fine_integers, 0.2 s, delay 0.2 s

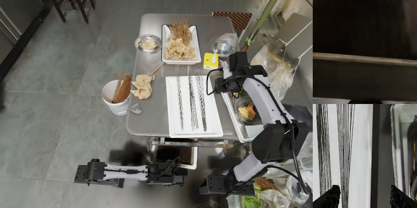R 410 -261 199, 40 4 -92, 10 -99 0, 54. L 140 -62 -423, 63 -10 -77, -5 -99 10, 0. Camera -89 24 865, 51 4 -86, 7 -100 0
41028,-26065,19948,-30543,-1556,-6397,5444,13991,-6189,-42307,28593,-153,10136,0

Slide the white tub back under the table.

41042,-26063,19975,-30536,-1556,-6427,5394,25198,-8692,-39337,27090,1767,11482,0
